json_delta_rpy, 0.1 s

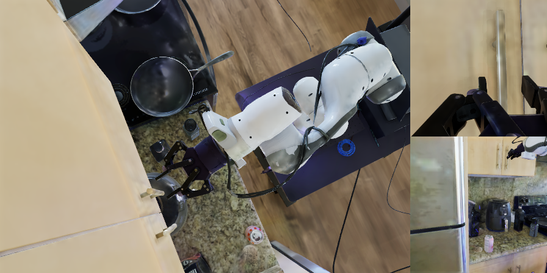R 607 46 668, 93 11 -34, -11 99 1, 45. Camera 540 116 1469, -8 -17 -98, -90 44 0

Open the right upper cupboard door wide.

{"arm": {"position": {"x": 2.7, "y": 0.3, "z": -0.6}}}
